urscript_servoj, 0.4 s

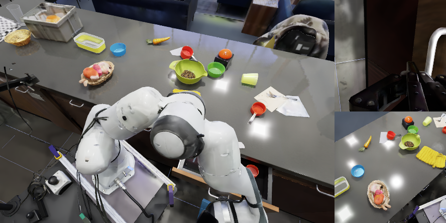R joints -48 47 -34 -116 75 117 -66, 184 -493 -125, 53 20 -82, 77 29 57, 0. Camera -36 -342 796, 43 35 -83, 63 -78 0
servoj([-0.8400, 0.8213, -0.5973, -2.0233, 1.3078, 2.0368, -1.1542])
rq_move(255)

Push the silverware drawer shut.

servoj([-0.7219, 0.7410, -0.5567, -2.1122, 1.3885, 2.1394, -1.0832])
